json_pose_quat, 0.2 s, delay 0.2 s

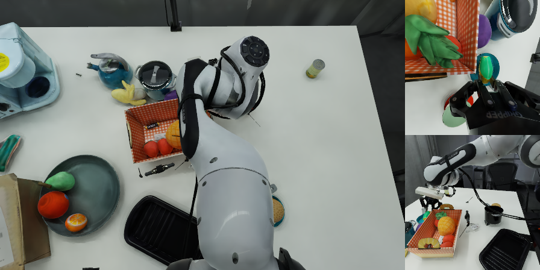R 845 -75 55, 31 20 -93, 93 13 33, 29. Camera 450 0 782, 29 -3 -96, -11 -99 0
{"arm": {"position": [0.845, -0.075, 0.055], "rotation": [0.053, 0.635, 0.750, 0.179], "gripper": 0.029}}

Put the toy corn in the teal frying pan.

{"arm": {"position": [0.858, -0.077, 0.040], "rotation": [0.071, 0.630, 0.749, 0.190], "gripper": 0.043}}
